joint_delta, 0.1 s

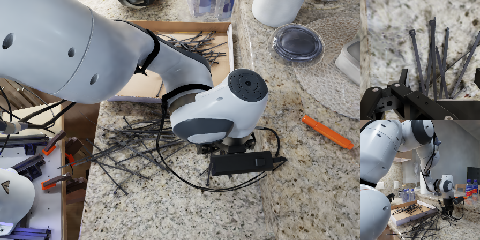R joints 0 28 -4 -113 3 142 -85, 618 -40 12, 0 -1 -100, -99 16 0, 88. Camera 445 -244 705, 11 44 -89, 97 -25 -1

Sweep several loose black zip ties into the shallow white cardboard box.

R498502502498504505499500
